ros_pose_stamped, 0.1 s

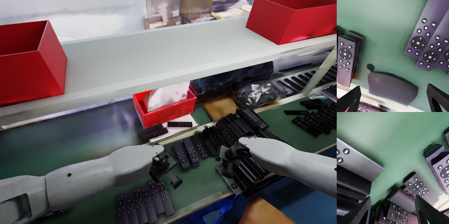R 560 -213 117, 18 20 -96, 32 91 25, 55. L 487 74 162, 17 -12 -98, -62 76 -20, 80. Base. Camera 159 62 906, 69 0 -73, 0 -100 0
right_pose: {position: {x: 0.5595, y: -0.2126, z: 0.1169}, orientation: {x: 0.174, y: 0.975, z: 0.118, w: 0.070}}
right_gripper: {position: 0.0547}
left_pose: {position: {x: 0.4868, y: 0.0740, z: 0.1621}, orientation: {x: -0.338, y: 0.936, z: -0.083, w: 0.059}}
left_gripper: {position: 0.0801}
base: {forward: 0.0000, left: 0.0000, turn_left: 0.000}

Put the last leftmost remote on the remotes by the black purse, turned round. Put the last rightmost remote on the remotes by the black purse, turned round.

right_pose: {position: {x: 0.5596, y: -0.2127, z: 0.1168}, orientation: {x: 0.174, y: 0.975, z: 0.117, w: 0.070}}
right_gripper: {position: 0.0559}
left_pose: {position: {x: 0.4865, y: 0.0774, z: 0.1612}, orientation: {x: -0.340, y: 0.935, z: -0.081, w: 0.059}}
left_gripper: {position: 0.0811}
